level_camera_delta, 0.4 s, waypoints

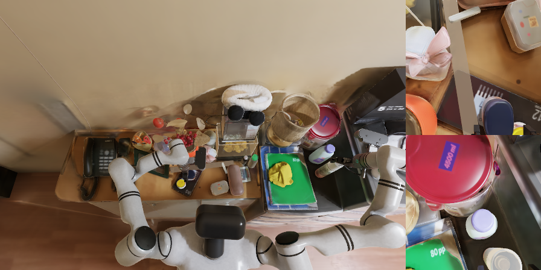R 594 932 298, 8 96 26, 95 1 -30, 63. L -81 1103 303, 4 100 0, -6 0 -100, 64. Camera 1190, 0 91 42, 100 0 0

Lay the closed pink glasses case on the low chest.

R462480485500500500501 L506479492501495491499
